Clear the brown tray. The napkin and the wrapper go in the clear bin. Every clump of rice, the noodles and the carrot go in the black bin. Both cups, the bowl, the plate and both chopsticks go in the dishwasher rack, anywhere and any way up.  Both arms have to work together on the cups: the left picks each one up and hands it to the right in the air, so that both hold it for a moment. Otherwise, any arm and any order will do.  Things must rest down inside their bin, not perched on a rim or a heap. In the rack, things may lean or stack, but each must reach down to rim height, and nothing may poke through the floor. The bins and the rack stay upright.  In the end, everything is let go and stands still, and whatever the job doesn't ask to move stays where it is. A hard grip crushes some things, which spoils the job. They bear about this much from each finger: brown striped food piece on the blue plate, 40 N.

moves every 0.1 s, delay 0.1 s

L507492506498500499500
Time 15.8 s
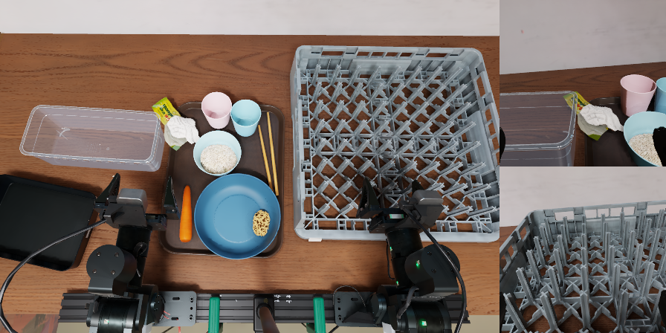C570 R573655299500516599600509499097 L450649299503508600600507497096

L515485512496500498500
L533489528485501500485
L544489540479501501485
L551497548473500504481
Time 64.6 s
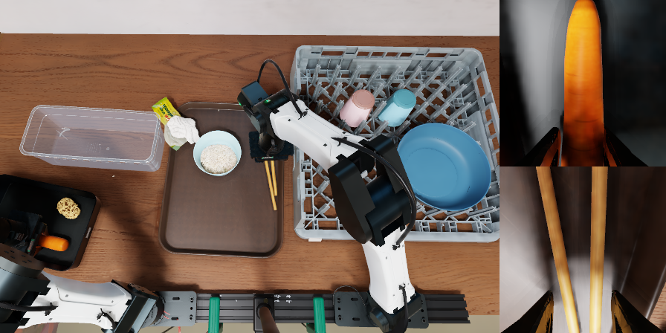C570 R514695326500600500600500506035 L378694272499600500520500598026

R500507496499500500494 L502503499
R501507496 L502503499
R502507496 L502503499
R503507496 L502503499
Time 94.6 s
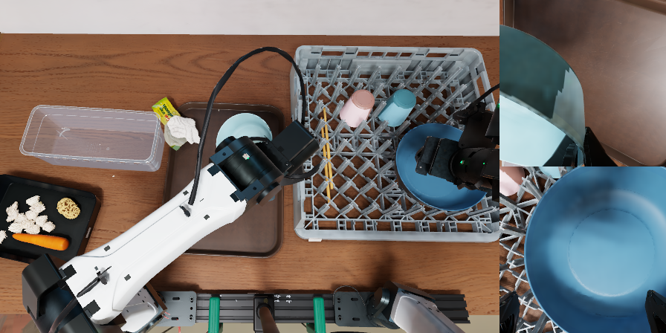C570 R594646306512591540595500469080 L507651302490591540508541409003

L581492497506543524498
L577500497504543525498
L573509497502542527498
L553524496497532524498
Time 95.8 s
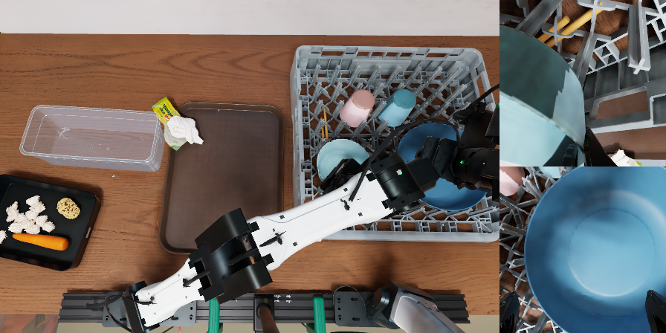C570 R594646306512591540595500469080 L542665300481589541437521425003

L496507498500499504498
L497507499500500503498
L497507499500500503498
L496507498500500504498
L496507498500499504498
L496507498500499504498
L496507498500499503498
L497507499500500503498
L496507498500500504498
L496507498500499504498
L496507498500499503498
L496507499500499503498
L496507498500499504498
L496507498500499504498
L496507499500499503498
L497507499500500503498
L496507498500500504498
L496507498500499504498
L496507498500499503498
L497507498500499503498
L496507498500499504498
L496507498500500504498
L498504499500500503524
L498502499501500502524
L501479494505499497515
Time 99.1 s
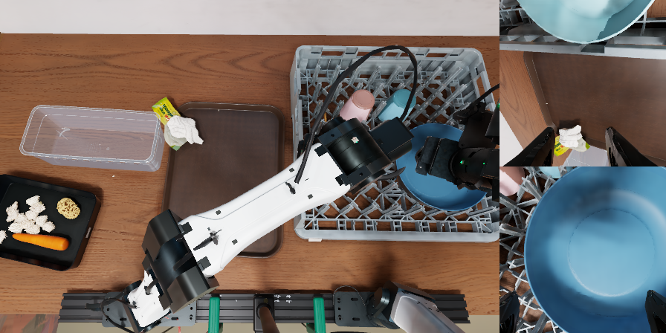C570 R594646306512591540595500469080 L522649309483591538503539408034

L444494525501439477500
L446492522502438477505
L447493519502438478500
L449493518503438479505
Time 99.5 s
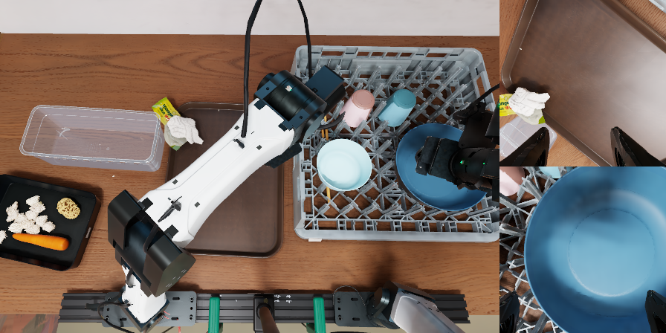C570 R594646306512591540595500469080 L503649320482595527564532430041

L451494517503438480500
L454497520504437481506
L457501524504437482500
L457501523504437483505
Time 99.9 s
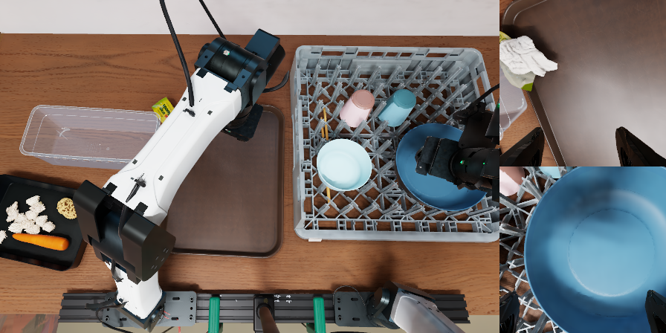C570 R594646306512591540595500469080 L485649328485597519597518483048

L457501522504437483500
L459522519502441485500
L461544516500445488500
L471562506495459492500
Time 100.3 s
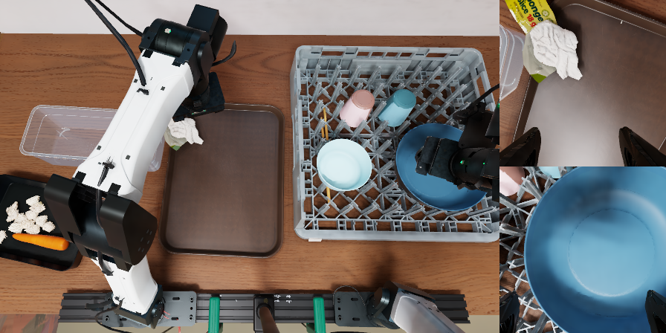C570 R594646306512591540595500469080 L469653337490598518590501543051

L481567501494471495500
L492556498495485497500
L496545494495493499500
L497527493496496501500
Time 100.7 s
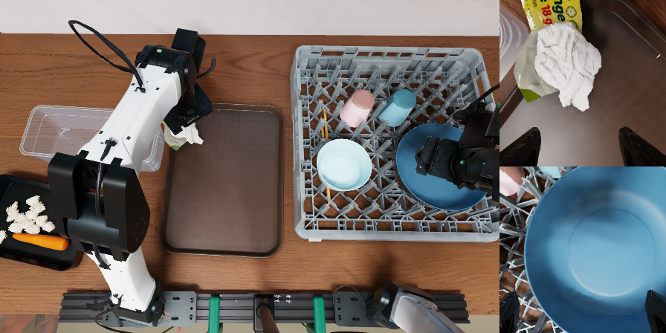C570 R594646306512591540595500469080 L465671339493599514580497560051

L497515494496497501500
L497510494496497502500
L498509495497497502500
L498508495497497502500
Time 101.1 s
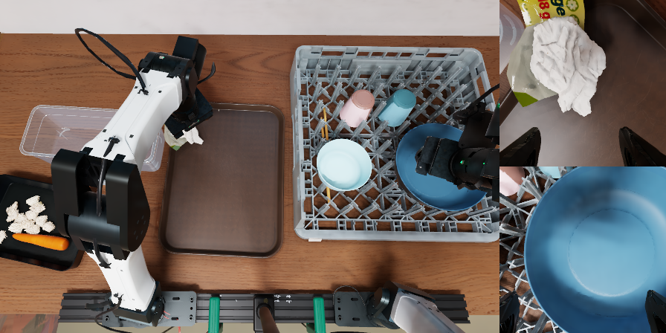C570 R594646306512591540595500469080 L465673339493599513580497560051

L498508495497497502500
L497508495497497502500
L497508495497497502500
L498508495497497502500
L498508495497497502500
L498508495497497502500
L497508495497497502500
L497508495497497502500
L498507496497498502500
L498506496497498502500
L498506496498498502500
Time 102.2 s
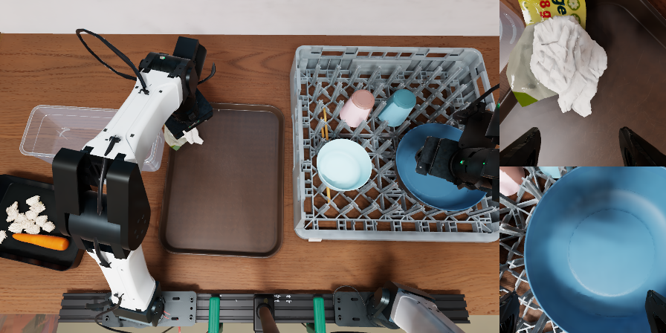C570 R594646306512591540595500469080 L465674339493599513579498561051

L498505496498498501500
L498504496
L498504496
L498504496
L498504496
L498504496
L498504496
L498503497
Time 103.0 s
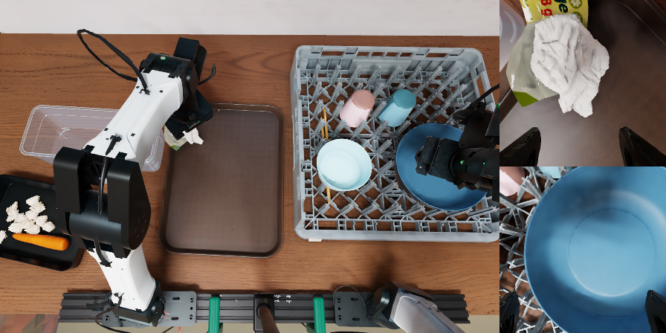C570 R594646306512591540595500469080 L465674338493599512579498562051

L498503498
L498502499
L499502499
L499502499
L499501499
L502500497503498502500
L505499495506496504500
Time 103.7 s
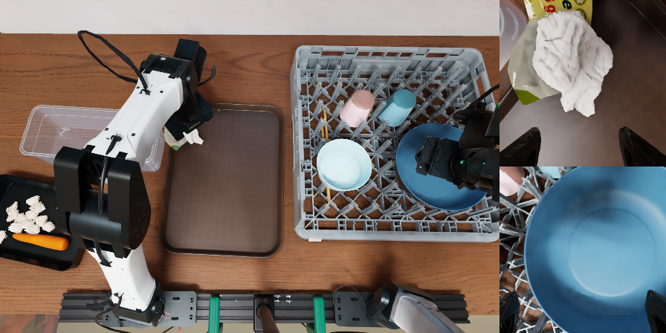C570 R594646306512591540595500469080 L465676338493599511578499563051

L502520496503495503500
L499536500500495500500
L499535501499499500500
L500534500498502500500
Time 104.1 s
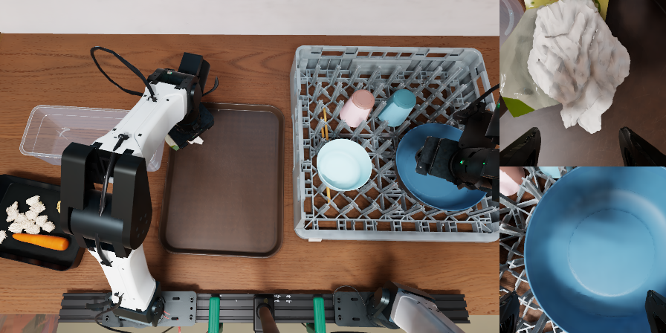C570 R594646306512591540595500469080 L464686337491599511575500566051

L500524500499503500500
L500515502
L500508502
L500504501
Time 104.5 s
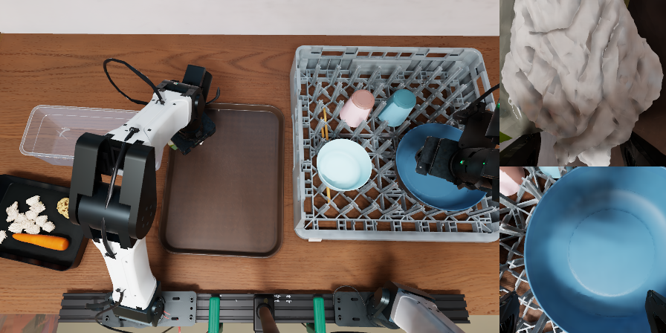C570 R594646306512591540595500469080 L464693337491599510575500566051

L500502501500502500460
L500501502500502499460
L500501502500502499478
L500501502500502500480
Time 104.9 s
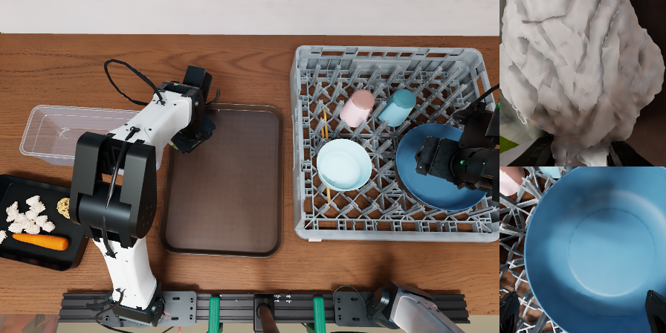C570 R594646306512591540595500469080 L464693336491599510575500566029

L500501502500502500481
L500501502500502500482
L504478507504502499490
L507454512507502498490
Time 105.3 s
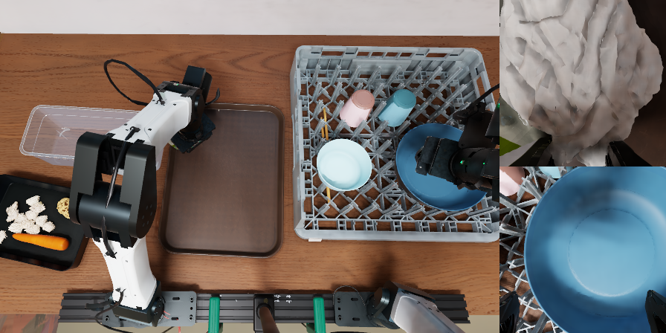C570 R594646306512591540595500469080 L464693336491599510575500566029

L505430511508500498490
L503410512511498497490
L495400512513493495490
L486401508512488495490
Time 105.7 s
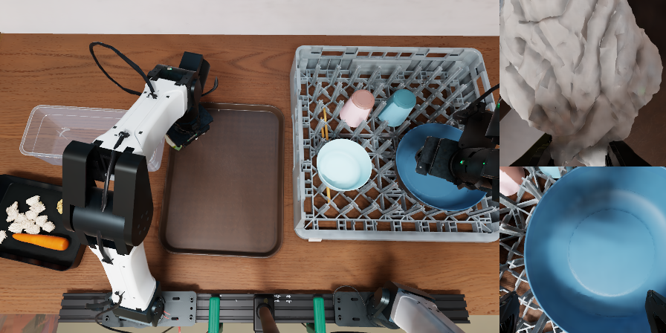C570 R594646306512591540595500469080 L464674335490599508574502568028

L461427507510474493490
L442452506508463491490
L429483503502454490490
L427501500497450490490
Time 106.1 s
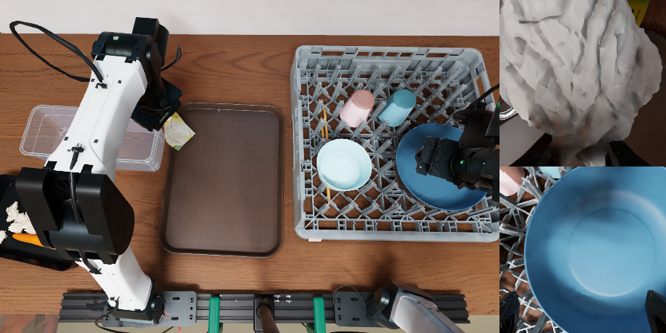C570 R594646306512591540595500469080 L444660334493600506545497589028

L447528501497460491490
L466553500497470493490
L487562498497483495490
L497562496496490496490
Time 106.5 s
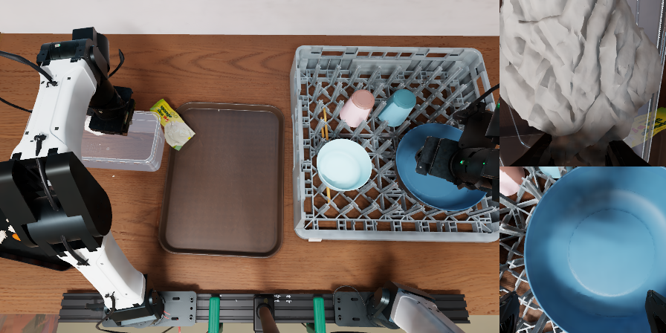C570 R594646306512591540595500469080 L428674334497600501509499600028

L500552498498496497490
L501544499499500498490
L501531499
L501521499
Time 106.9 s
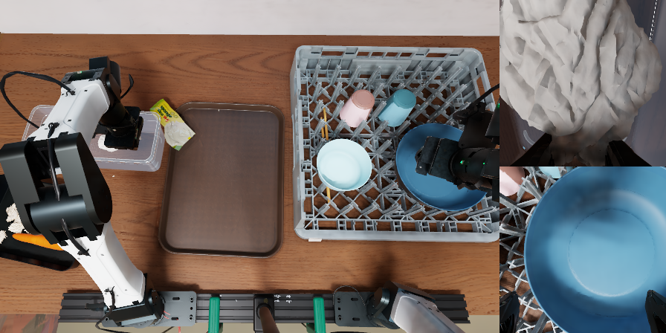C570 R594646306512591540595500469080 L428690333499600499506501600028

L501511500
L501504501
L501501502
L501501502
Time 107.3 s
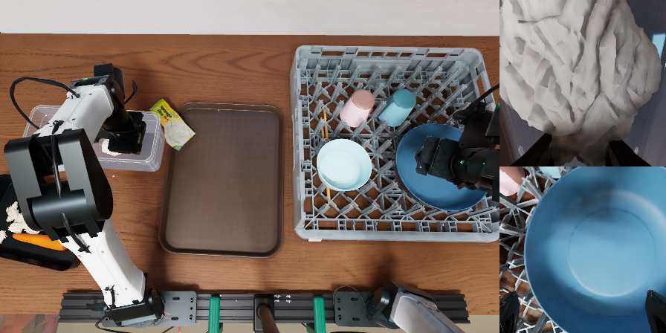C570 R594646306512591540595500469080 L428693333499600499506501600028

L501501502
L501501502
L501501502
L501501502
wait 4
L500501501500501499514
L500500500500501499510
L499475506504501500506
L498449511508501502500
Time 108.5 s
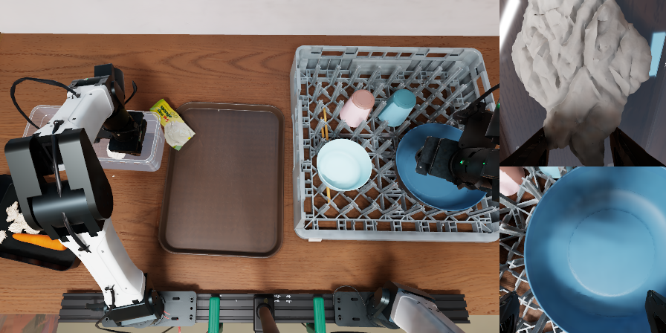C570 R594646306512591540595500469080 L428693332500600499507501600038

L499421512509502504500
L500398514511504507500
L511390513514509512506
L520395510514514517506
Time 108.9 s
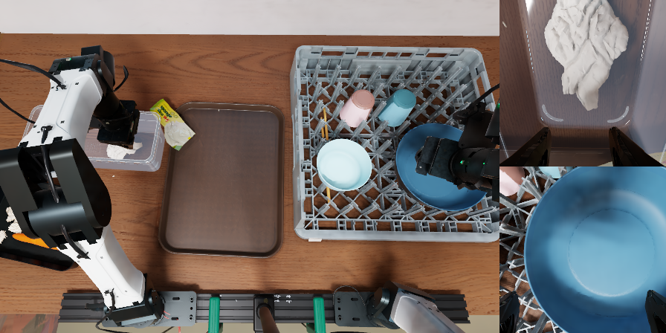C570 R594646306512591540595500469080 L428671332498600499508501600040

L546430504514523527517
L564460501516530536515
L575479490515531538518
L572484482515527538511
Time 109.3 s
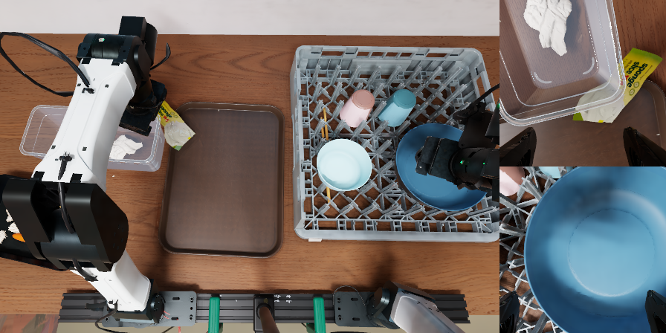C570 R594646306512591540595500469080 L452657333474595516542496591063

L552506490514522534513
L537526499513520532508
L503540508509510524505
L476548515505503518500
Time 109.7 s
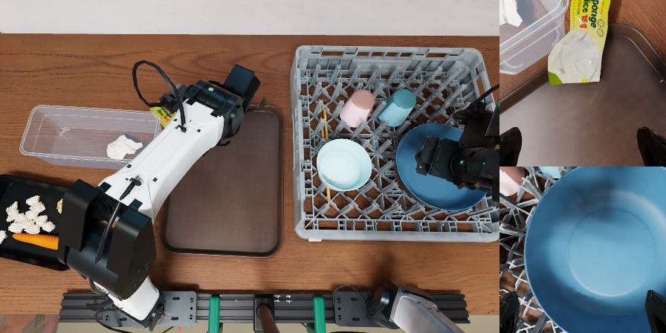C570 R594646306512591540595500469080 L471668331457583536564500577076

L470541514501501511500
L474532510498501506500
L486515505498502504500
L493504501499502504500
